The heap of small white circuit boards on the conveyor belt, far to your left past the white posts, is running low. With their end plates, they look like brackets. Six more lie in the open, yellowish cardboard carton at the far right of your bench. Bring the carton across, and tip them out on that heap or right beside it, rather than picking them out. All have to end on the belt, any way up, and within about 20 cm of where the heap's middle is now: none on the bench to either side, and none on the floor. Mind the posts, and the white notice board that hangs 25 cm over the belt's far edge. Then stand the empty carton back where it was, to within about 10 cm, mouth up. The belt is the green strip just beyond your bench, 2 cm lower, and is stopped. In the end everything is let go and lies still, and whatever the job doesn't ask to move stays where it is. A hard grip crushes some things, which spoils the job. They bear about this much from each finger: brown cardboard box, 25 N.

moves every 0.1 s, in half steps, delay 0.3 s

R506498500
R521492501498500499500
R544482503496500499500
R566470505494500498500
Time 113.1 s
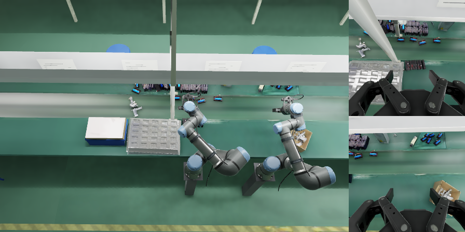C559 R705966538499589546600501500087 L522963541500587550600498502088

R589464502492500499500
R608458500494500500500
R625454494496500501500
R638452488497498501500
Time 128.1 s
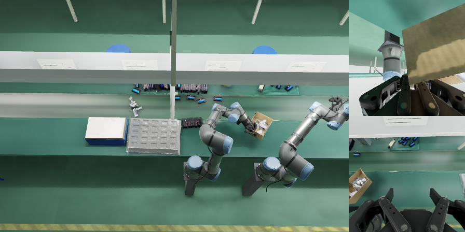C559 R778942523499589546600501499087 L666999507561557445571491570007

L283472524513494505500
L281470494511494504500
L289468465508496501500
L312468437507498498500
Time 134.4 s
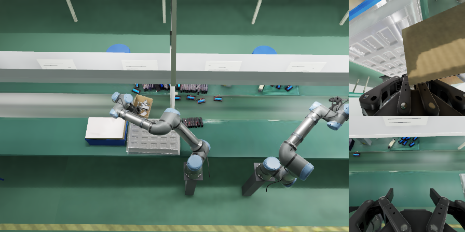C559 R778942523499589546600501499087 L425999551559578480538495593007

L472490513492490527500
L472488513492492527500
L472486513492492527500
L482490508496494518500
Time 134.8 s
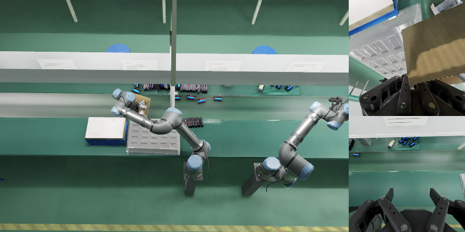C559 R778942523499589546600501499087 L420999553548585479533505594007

L482490508496494518500
L478490509495494520500
L472486513493494525500
L477488511495496520500
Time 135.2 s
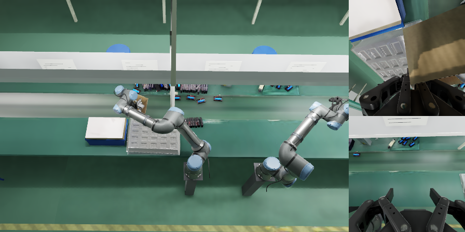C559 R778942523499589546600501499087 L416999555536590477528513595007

L477488511496496518500
L475486510495496520500
L472484513496496524500
L472484513496496524500
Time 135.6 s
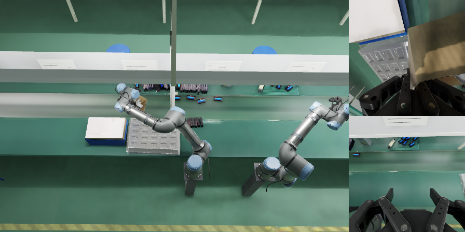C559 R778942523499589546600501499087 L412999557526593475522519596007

L473486511496496522500
L471488511495496520500
L470488513494498521500
L467488514494498521500
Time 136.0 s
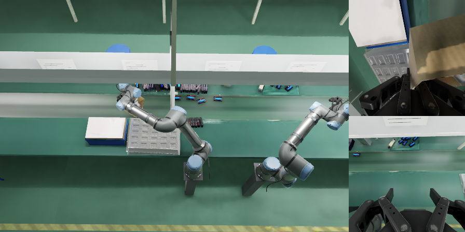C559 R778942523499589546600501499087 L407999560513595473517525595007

L480494510496498516500
L478496509497498514500
L475496510495500515500
L468492512493500519500
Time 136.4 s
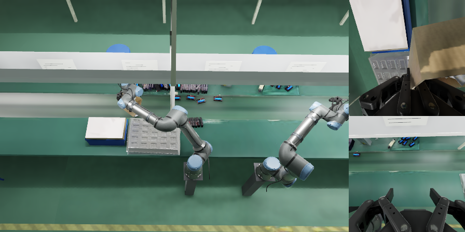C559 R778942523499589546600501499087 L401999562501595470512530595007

L467494514493500521500
L477496511496498516500
L477498511495500515500
L475500510495500513500
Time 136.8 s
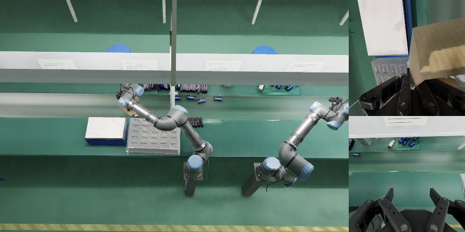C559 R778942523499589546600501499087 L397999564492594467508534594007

L467500514494500517500
L467500514496498518500
L470500513496498518500
L470504513496498518500
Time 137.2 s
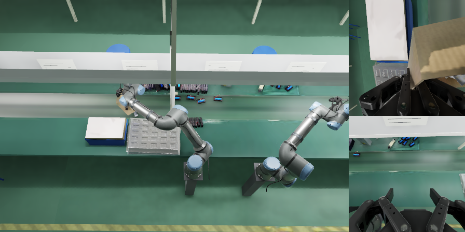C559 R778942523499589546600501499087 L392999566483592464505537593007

L470506513496500516500
L468506512496500516500
L470506513495500515500
L470506513495498515500
